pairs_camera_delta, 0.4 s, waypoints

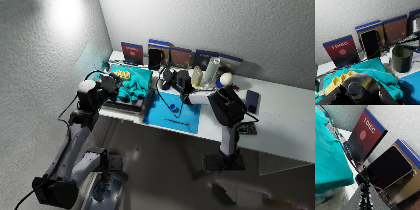R 19 -186 992, -64 -58 51, 60 -79 -15, 5. L -179 -109 800, 43 -63 65, 84 54 -4, 31. Camera 946, 0 -47 -88

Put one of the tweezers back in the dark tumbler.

R: position x=-1 y=+16 z=+19 rotation rx=-2.4 ry=+0.6 rz=-1.9 grip=-4 | L: position x=+0 y=+0 z=+0 rotation rx=-0.1 ry=+0.1 rz=+0.0 grip=-3
